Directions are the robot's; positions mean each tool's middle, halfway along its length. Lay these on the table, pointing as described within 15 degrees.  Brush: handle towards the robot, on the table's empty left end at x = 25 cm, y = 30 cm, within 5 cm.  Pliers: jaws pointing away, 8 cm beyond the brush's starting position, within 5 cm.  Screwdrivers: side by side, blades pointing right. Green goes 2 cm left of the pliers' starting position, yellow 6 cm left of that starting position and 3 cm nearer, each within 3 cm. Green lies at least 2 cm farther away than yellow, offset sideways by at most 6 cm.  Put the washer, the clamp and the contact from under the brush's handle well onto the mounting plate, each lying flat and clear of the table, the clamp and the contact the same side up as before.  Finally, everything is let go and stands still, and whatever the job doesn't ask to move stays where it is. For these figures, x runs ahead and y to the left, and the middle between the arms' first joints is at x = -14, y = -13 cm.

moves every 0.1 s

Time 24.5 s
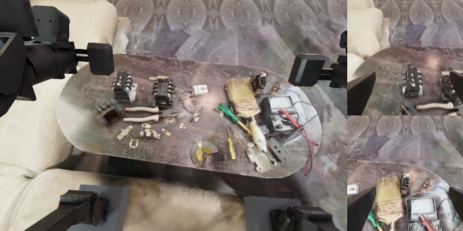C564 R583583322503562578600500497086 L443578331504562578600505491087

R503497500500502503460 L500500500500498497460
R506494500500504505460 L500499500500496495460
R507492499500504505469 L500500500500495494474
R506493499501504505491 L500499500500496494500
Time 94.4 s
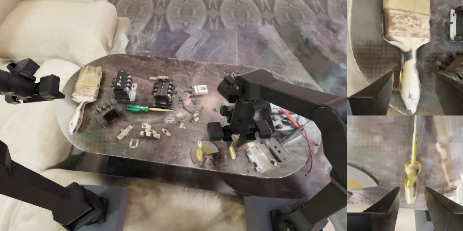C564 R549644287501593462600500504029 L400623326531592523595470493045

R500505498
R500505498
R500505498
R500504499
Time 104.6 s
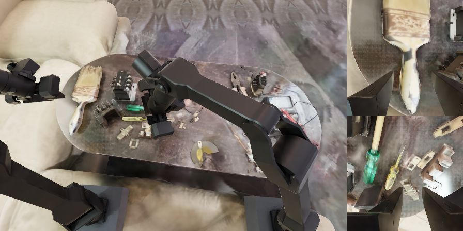C564 R474630309459591500535516408023 L400623326531592523595470493045

R503497499519459501500
R500500499523451500500
R500500500524452500500
R500500500524452501500
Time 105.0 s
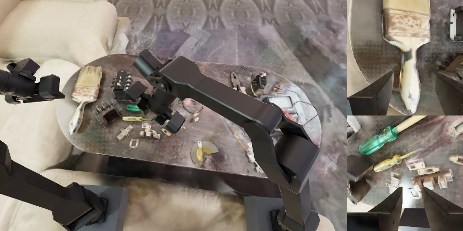C564 R476630308458591499582537456023 L400623326531592523595470493045

R500501500523452501500
R500500501523452501500
R500499500524452501500
R500500500514472500500
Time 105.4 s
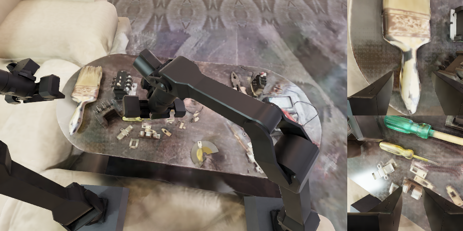C564 R477630308457590498587542526023 L400623326531592523595470493045

R500501499504491500500
hold
hold
hold
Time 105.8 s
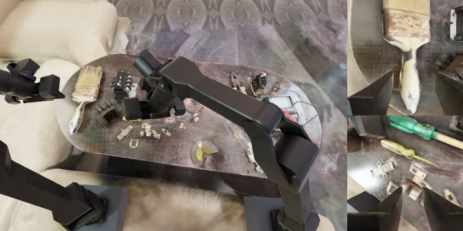C564 R477631308457590498586542529023 L400623326531592523595470493045

R507500505501500499500
R527503515503501496500
R556508526505502492500
R582512532506502488500
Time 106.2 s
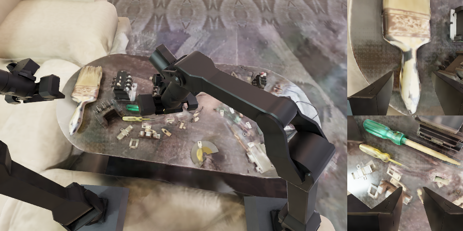C564 R492632315463593502589534529023 L400623326531592523595470493045

R601514529505502486500
R613516519504502484500
R617516504502501483500
R612515490499500484500
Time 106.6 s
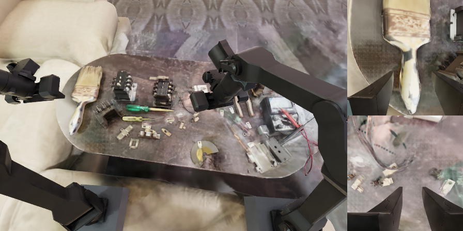C564 R532637321481598507594516529023 L400623326531592523595470493045

R600515478496499486500
R582513472495499488500
R559510473496498491500
R535506482497499495500
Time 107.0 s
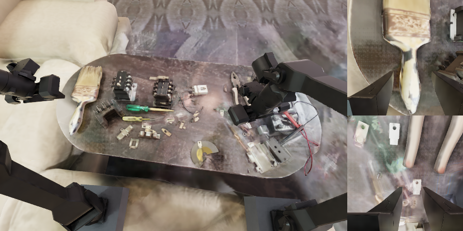C564 R568641311498600501595502530023 L400623326531592523595470493045

R513502492
R502500499
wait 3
R500502500
R500504500
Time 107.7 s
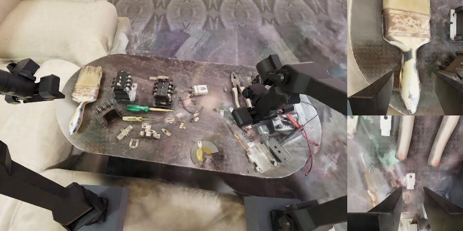C564 R569641310499600500595501531023 L400623326531592523595470493045

R500505500
R500505500500499500500
R500503500
R500503499
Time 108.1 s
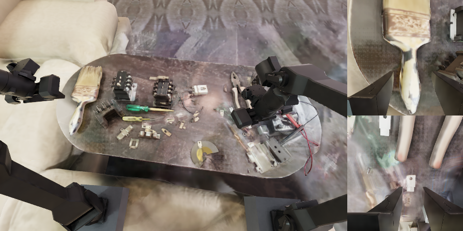C564 R569643310499600500595501531023 L400623326531592523595470493045

R500504500
R500505500500499500500
R500505500
R500504500
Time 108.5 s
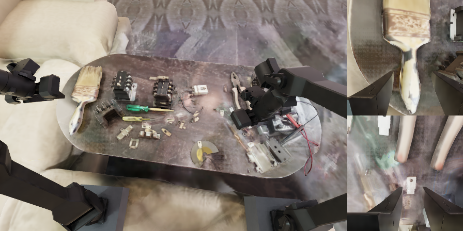C564 R569644310499600500595501532023 L400623326531592523595470493045

R500504500
R500505499
R500505499500499500500
R500505500
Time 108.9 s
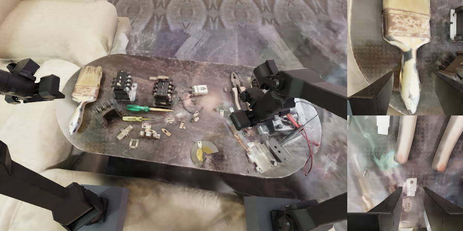C564 R570646310499600500595501532023 L400623326531592523595470493045

R500504500
R500503500
R500504500500499500500
R500505500
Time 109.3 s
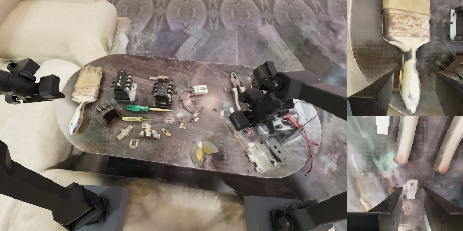C564 R570647310499600500594501533023 L400623326531592523595470493045

R500504500
R500503500
R500503500
R500504500
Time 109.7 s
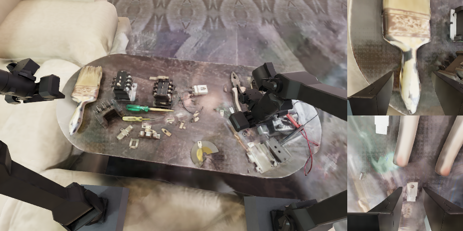C564 R570649310499600500594501534023 L400623326531592523595470493045

R500503500
R500503500
R500500500
R500500500
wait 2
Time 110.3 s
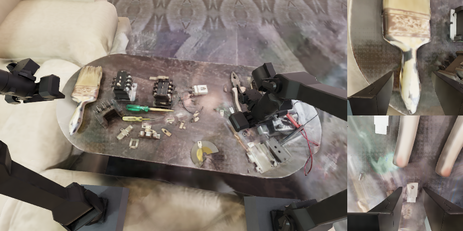C564 R570649310499600500594501534023 L400623326531592523595470493045

R500501500501500500478
R500501500501500500478
R501500500500500500490
R501500500499500500492
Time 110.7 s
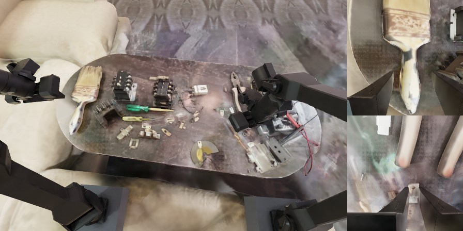C564 R569649310498600501594502534009 L400623326531592523595470493045

R501500500500500500492
R500500500500500500492
hold
hold
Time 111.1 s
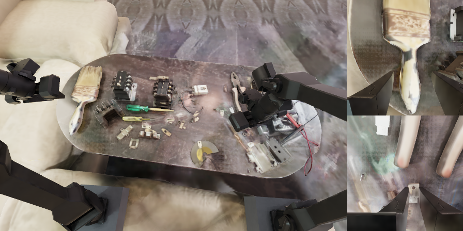C564 R569649310498600501594502534009 L400623326531592523595470493045

hold
hold
R500493498
R501485495
R503480483
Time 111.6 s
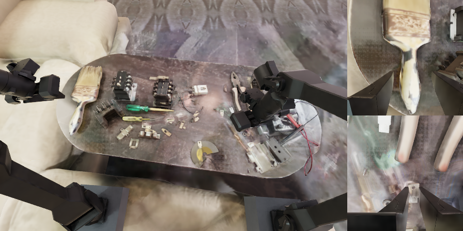C564 R570645309498600500594502533009 L400623326531592523595470493045

R504479473
R503485476
R502490483
R502492487
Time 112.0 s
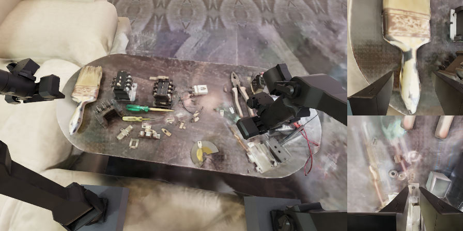C564 R571640300498600500594502533009 L400623326531592523595470493045

R502493486500499500492
R502493486
R501496492
R501498491
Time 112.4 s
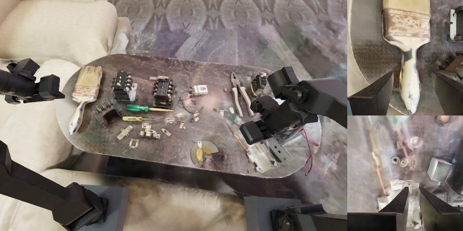C564 R572637296498600500594502534009 L400623326531592523595470493045

R501500488
R502500488
R502502488
R502504488
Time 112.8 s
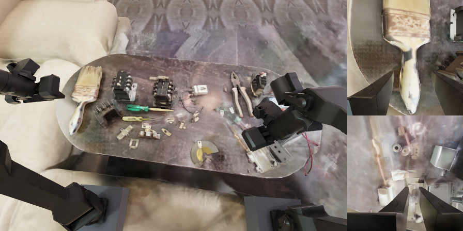C564 R573638291498600500594502534009 L400623326531592523595470493045

R501504490
R501504490500499500492
R502504488
R502504490
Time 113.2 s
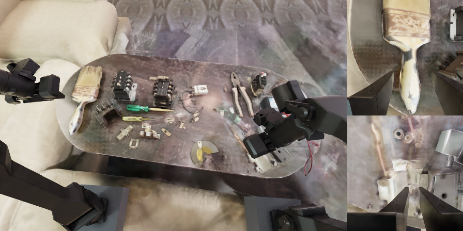C564 R574640287498600500594502535009 L400623326531592523595470493045

R501504491
R501505489
R501505490
R501504491
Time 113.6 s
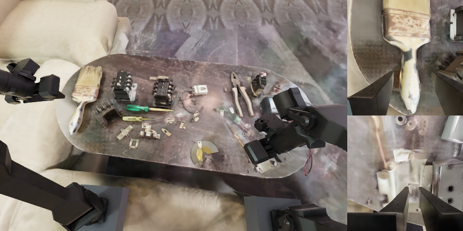C564 R574641283498600500594502535009 L400623326531592523595470493045

R502504491
R502504491
R501502494
R500502494499500500492
